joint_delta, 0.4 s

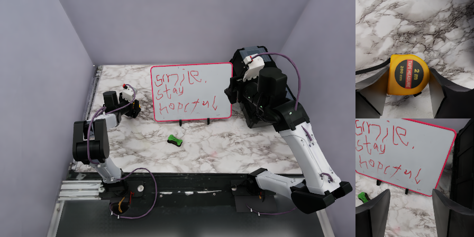R joints 25 64 84 -43 4 1, 300 -179 366, 86 32 -40, 35 -94 0, 60. L joints 6 97 45 17 31 20, 418 272 62, 74 -44 -51, -51 -86 0, 58. Camera -163 42 954, 49 0 -87, -1 -100 0

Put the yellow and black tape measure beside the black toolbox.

R500500500500500500501 L484308499265611592459
